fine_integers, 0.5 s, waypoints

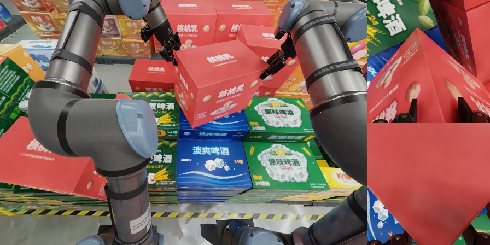R 623 -396 1260, 2 43 -90, 89 -41 -18, 64. L 714 -15 1272, -5 -44 -90, 90 -41 15, 54. Camera 90 -10 1671, 56 -4 -83, -4 -100 2
62329,-39590,125985,-23423,-14417,-3449,6381,71354,-1535,127227,23426,14567,-4022,5374

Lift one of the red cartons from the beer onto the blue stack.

63827,-39265,125838,-23365,-14379,-3611,2753,72468,-1966,127167,23439,14452,-3960,1746
